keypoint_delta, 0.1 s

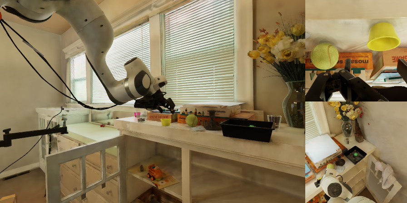R 79 86 812, 49 69 53, -73 0 69, 76. Camera 164, 0 3 100, 100 2 0

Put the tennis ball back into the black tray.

R575453494466537477468538465
